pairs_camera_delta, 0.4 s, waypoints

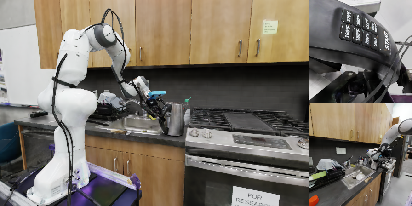R 50 112 981, 50 77 -40, -70 10 -70, 30. Camera 501, 0 -99 -14

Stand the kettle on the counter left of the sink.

position x=-56 y=-63 z=+10 rotation rx=-1.4 ry=-3.7 rz=-5.8 grip=-30
